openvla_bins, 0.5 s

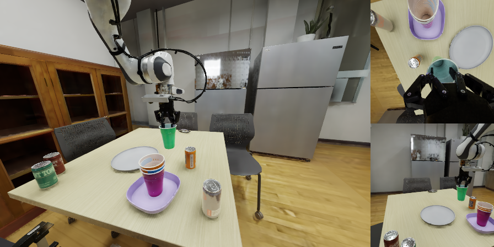R -90 27 612, 3 96 26, -91 -8 41, 54. Camera 388, -3 -96 -27

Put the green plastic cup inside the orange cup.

120 114 74 128 128 128 158
